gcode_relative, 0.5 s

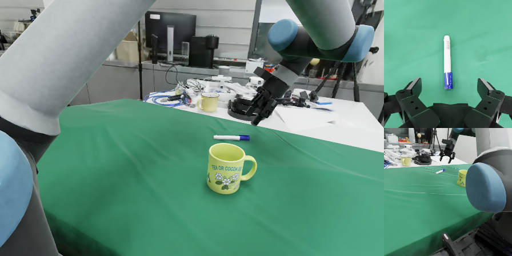R 679 -128 87, -20 43 -88, 92 38 -3, 85. Camera -22 -206 352, 83 36 -42, 41 -91 4

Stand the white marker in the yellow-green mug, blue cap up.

G91 G1 X3.2 Y-0.8 Z-8.0 A1.0 B-1.0 C1.9 S85.0
